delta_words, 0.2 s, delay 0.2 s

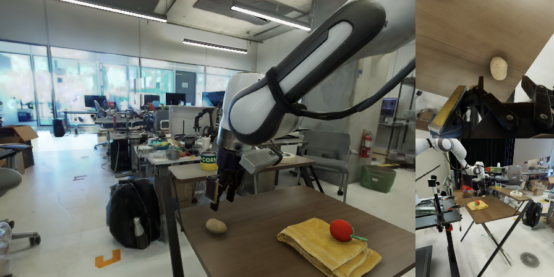R 50 273 519, -11 99 11, -67 1 -74, 68. Camera 367, 1 18 98, 100 -4 0

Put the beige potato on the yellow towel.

R left 8 down 9 near 1 tipright 1 close 1
